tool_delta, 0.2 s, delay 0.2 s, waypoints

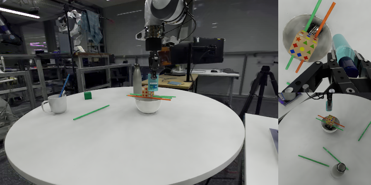R 64 86 661, -2 100 -1, 7 -1 -100, 31. Camera 299, 0 24 97, 100 2 0

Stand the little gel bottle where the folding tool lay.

R385477554501502479469
